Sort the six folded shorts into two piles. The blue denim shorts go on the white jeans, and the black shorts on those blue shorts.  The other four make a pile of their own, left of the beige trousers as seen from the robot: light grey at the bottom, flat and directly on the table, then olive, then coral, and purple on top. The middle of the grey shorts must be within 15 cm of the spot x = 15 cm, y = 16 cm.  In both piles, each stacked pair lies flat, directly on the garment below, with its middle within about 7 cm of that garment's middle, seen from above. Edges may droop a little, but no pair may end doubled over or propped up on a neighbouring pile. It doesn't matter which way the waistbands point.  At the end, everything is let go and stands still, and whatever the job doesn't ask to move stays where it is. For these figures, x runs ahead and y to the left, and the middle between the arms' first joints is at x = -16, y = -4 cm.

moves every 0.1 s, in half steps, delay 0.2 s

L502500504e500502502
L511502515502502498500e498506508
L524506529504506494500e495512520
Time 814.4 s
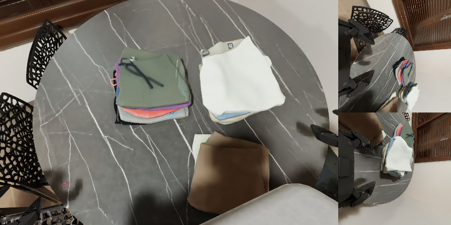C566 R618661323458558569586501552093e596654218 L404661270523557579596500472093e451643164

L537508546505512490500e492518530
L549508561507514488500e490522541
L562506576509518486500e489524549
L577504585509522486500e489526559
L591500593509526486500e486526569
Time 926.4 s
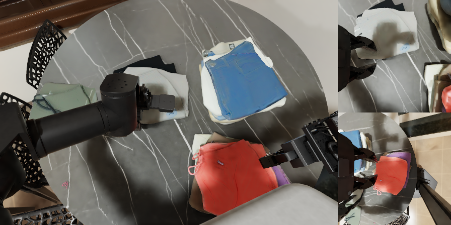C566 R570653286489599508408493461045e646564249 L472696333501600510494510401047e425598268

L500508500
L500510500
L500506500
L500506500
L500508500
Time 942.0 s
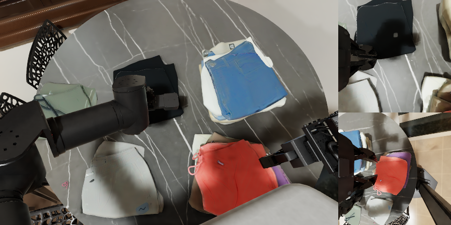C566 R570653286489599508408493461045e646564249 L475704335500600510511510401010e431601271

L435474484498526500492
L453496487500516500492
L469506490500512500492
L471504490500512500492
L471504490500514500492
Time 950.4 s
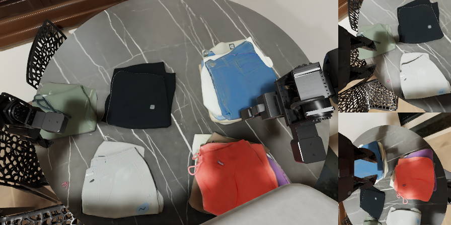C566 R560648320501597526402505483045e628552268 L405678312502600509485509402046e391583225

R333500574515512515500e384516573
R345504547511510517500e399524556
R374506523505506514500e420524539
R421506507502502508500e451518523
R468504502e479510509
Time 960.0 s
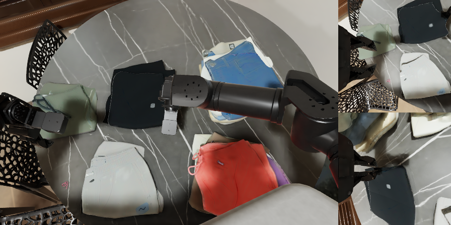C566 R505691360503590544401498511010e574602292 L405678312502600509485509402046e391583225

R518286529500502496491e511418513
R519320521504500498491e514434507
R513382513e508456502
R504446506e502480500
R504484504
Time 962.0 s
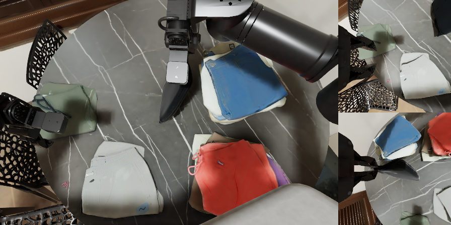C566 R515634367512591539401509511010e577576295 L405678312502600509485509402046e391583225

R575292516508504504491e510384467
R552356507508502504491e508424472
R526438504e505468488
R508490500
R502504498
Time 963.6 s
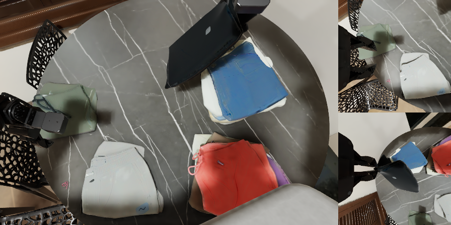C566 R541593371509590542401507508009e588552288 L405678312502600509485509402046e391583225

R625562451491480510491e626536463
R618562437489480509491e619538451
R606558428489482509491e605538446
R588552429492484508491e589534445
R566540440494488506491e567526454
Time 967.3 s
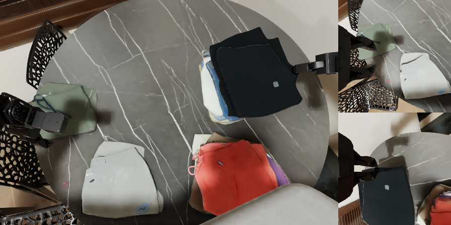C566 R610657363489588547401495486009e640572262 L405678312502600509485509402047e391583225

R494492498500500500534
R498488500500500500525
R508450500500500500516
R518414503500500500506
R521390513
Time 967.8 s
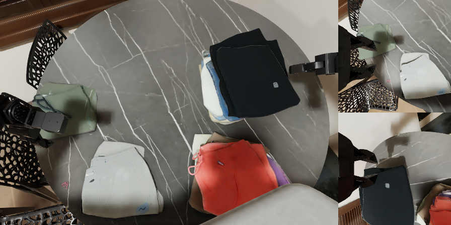C566 R609656362488588546401495485041e640572261 L405678312502600509485509402047e391583225

R521392511
R510434507
R502472506
hold
hold
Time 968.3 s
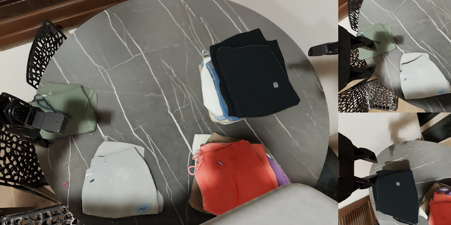C566 R614636364488587547401495485045e640566261 L405678312502600509485509402047e391583226

L502516504498498498500e503500512
L507552518496492494500e513502545
L506592534492484494500e529504584
L491614544492478498500e546510607
L473606555498478506500e556512607
L461580554503480512500e555512591
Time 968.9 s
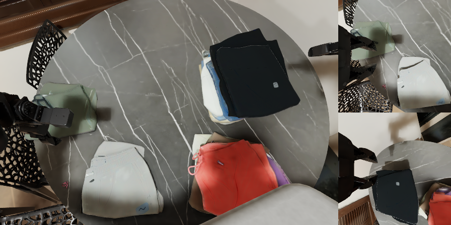C566 R614636363488587547401495485045e640566261 L406689318507599508494508401047e395583235

L468546540503488512500e541510558
L481520515500496508500e519506525
L496508504
hold
hold
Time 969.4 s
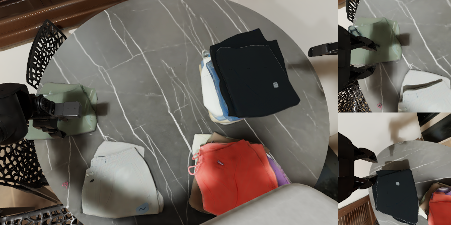C566 R614636363488587547401495485045e640566261 L400703328500600510505510401047e404585251

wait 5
L500500496
L500498494500496500500
L502498492
L502498492502496498500
L500498492500496498500
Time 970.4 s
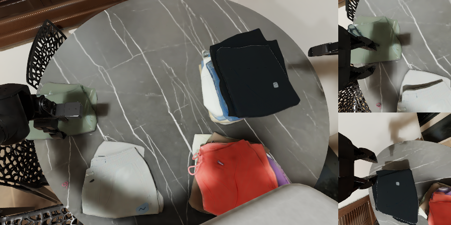C566 R614636363488587547401495485045e640566261 L400703327499600509507509401047e404585251

L498498494
L500498494500496500500
L502498492
L502498492500496500500
L500498494500494500500
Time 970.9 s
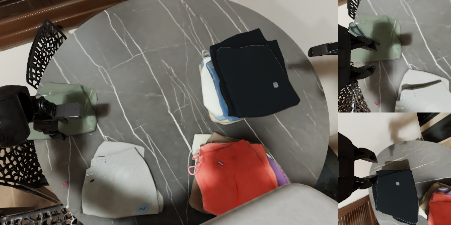C566 R614636363488587547401495485045e640566261 L401703326500600509510509401047e403585250

L500498494
L500498494
L500500498
L498504500
L498506500
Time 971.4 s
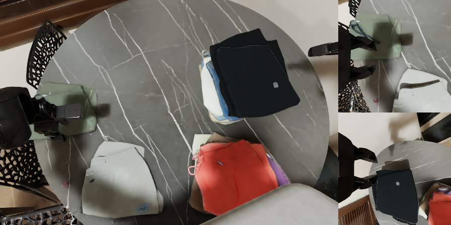C566 R614636363488587547401495485045e640566261 L401703324500600509513509401047e402584249

L500508500
L502508500
L502508500
L502506502
L504506502
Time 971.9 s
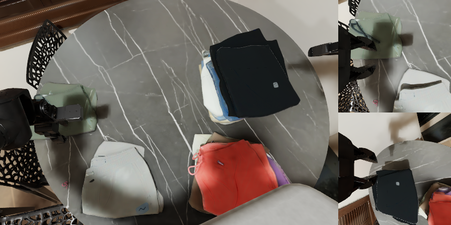C566 R614636363488587547401495485045e640566261 L401704324499600509513509401047e402585249

L504506502
L502506500
L502506502
L502506502
L502506502
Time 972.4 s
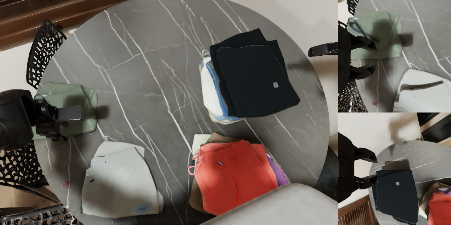C566 R614636363488587547401495485045e640566261 L401706324499600509513509401047e403586250

L502508502
L502508502
L502506500
L502506502
L502506502
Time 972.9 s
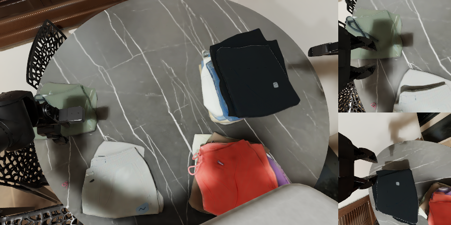C566 R614636363488587547401495485045e640566261 L401708324499600509513509401047e403587250

L500500500
L500500500
hold
hold
hold
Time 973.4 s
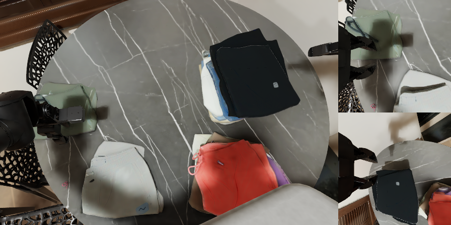C566 R614636363488587547401495485045e640566261 L400708324499600510513510401047e404587251

L502498498500500500460
L500500500500500500460
L500502498500500500463
L500504492498500500481
L500502494500500500491e498500498
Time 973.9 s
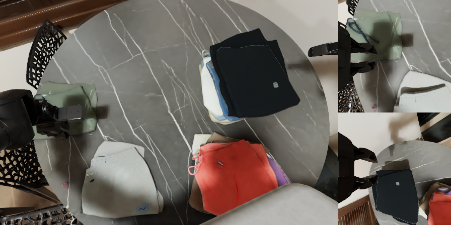C566 R614636363488587547401495485045e640566261 L400707325499600510513510401015e404587251

L500500496500500500491
L500500496500500500491
L500504498
L500508498
L500508498
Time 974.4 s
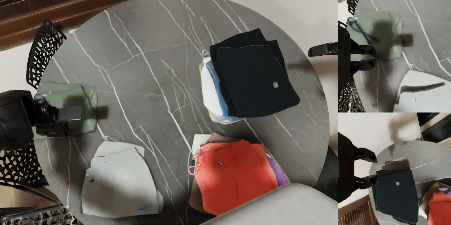C566 R614636363488587547401495485045e640566261 L400707324499600510513510401011e403587250

L500500500
hold
L500498500
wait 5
L510498501e500500500
L536490506498502498491e504498506
L575476514496506498491e509494515
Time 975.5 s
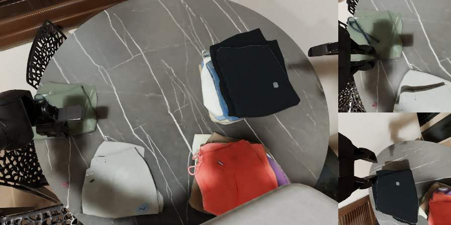C566 R614636363488587547401495485045e640566261 L400707324499600509514509401010e404586251

L615458525496510498491e517490523
L651440529496514496491e522486527
L667422526496516496491e524484531
L673406518498518498491e526482532
L674394506500518498491e528480532
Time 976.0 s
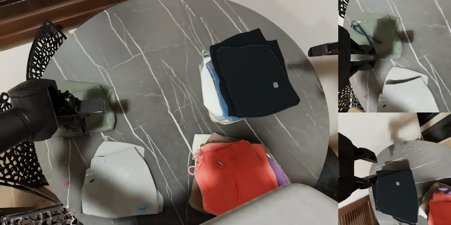C566 R614636363488587547401495485045e640566261 L422699326499600504508504400010e406584254

L669386494502518496491e528480530
L655384483504516498491e527480526
L636388474506514498491e527480524
L618400467508514496491e523482519
L590416469508512496491e517484515
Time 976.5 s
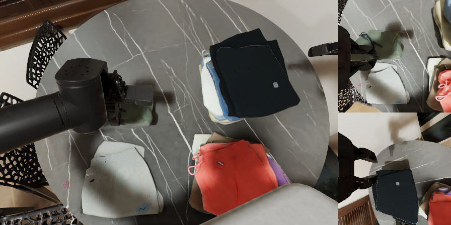C566 R614636363488587547401495485045e640566261 L460673324499600504496503400011e413580261

L566436474506508498491e515488513
L539458484e512492509
L518480495e504496502
L506494500
L502496502
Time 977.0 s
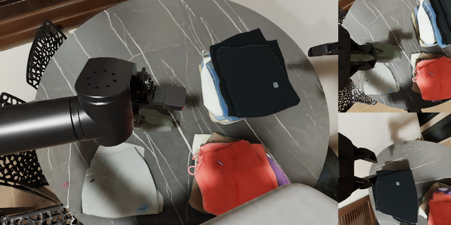C566 R614636363488587547401495485045e640566261 L477658317501600508490508401010e417577265

hold
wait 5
L500504500e498504498
L498512496500502500492e496512498
L497526488e492526496
L495542480496504500492e490538493
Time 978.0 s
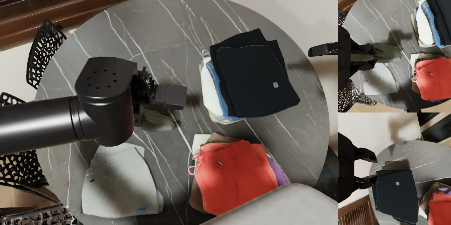C566 R614636363488587547401495485045e640566261 L478657318501600508489508401010e417577265

L494554474e489550489
L492562467496504502492e489558485
L490570465e487568481
L500500500500500500492
L500500500500500500492
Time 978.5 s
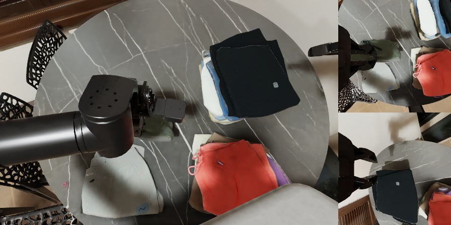C566 R614636363488587547401495485045e640566261 L477664313501600507486507401010e415585263

L508462543516502499492
L499492510
hold
Le500490502
Le500490502
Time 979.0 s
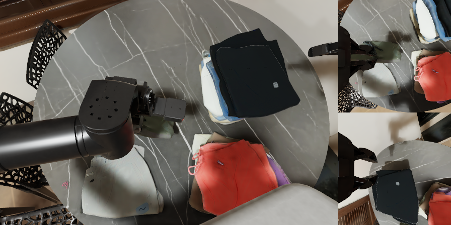C566 R614636363488587547401495485045e640566261 L478663315501600510485510402009e415588263

hold
hold
hold
hold
hold
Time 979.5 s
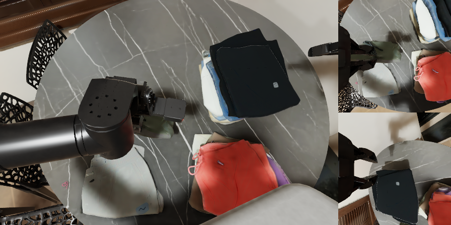C566 R614636363488587547401495485045e640566261 L477663315501600510485510402010e415587263

hold
hold
L499504490
L497508478496498500492
L496512470
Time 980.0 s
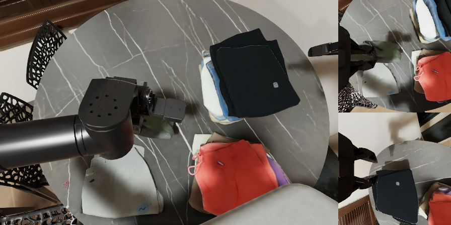C566 R614636363488587547401495485045e640566261 L477664315501600510485510402010e415587263

L496512468494498500492
L496512468
L496512468494498498492
L496512468
L496510470496498500492
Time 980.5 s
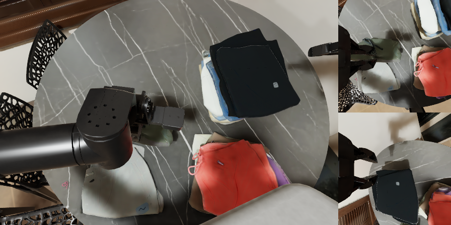C566 R614636363488587547401495485045e640566261 L476666308501600507487507401010e413588261

L498510470496500500492
L498514470494500500492
L496514468494498498492
L496514468494498498492
L496512470
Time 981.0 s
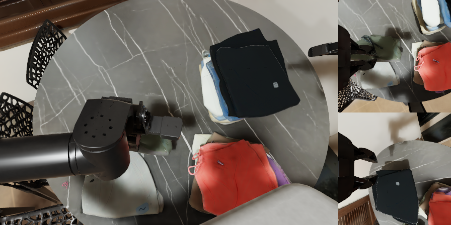C566 R614636363488587547401495485045e640566261 L476669301502600504488504401010e411590259

L496512470496498500492
L496512468494498500492
L496512470494500500492
L496514472
L496516470496500500492
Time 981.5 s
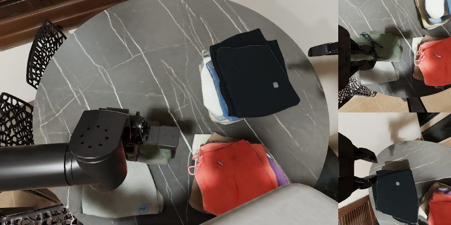C566 R614636363488587547401495485045e640566261 L474671295502600500489500401010e409592257

L496516468
L496516470496500500492
L496516468494500500492
L496516470
L496516470496500498492
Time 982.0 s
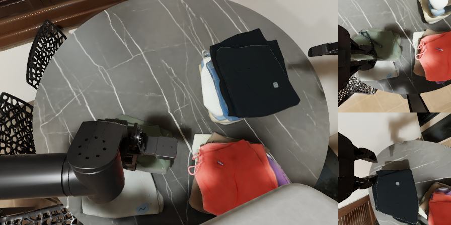C566 R614636363488587547401495485045e640566261 L474675288503600498489498401010e408594254

L496516468
L498516470496500500492
L498516470494500500492
L496518470
L496518470
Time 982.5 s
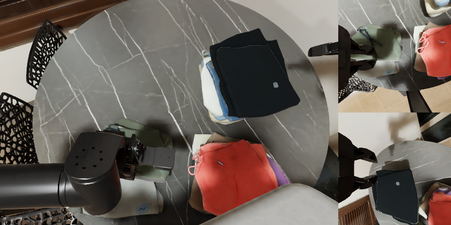C566 R614636363488587547401495485045e640566261 L473678282503600496489496401010e406597252

L496518468496500500492
L496518468494500500492
L496516470e494500494
L496516470496500500492e494500494
L496514472
